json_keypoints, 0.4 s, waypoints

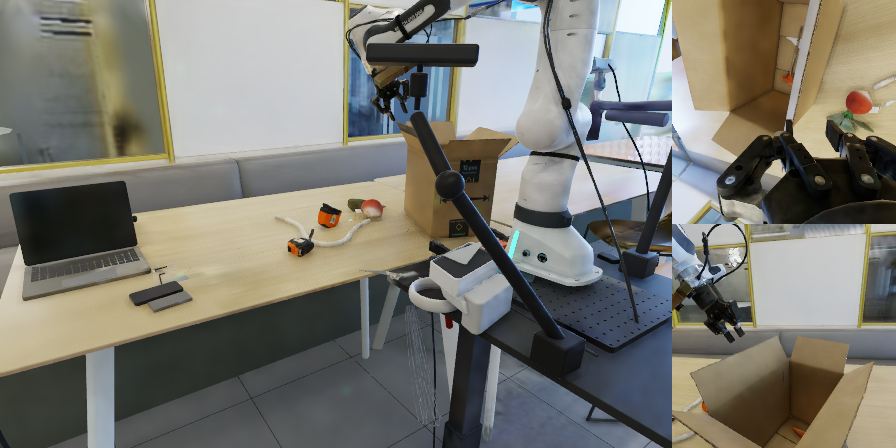R 551 15 392, 2 -52 -85, 22 84 -50, 43. Camera -585 926 496, 81 -48 -33, -51 -86 0
{"arm": {"points": [548.3, 77.3, 494.1, 543.8, -11.1, 407.4, 557.4, 41.2, 375.9]}}

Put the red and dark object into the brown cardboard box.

{"arm": {"points": [606.3, 135.4, 497.1, 609.8, 46.5, 410.9, 608.4, 99.1, 378.6]}}
